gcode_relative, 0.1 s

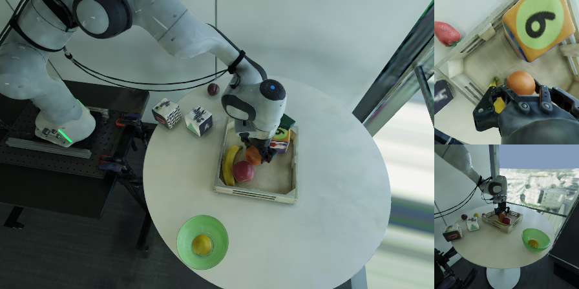R 705 -1 37, 2 0 -100, 81 -58 1, 69. Camera 638 -479 874, -8 51 -86, 99 17 1

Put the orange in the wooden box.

G91 G1 X0.0 Y0.0 Z0.0 A0.0 B0.0 C0.0 S28.9
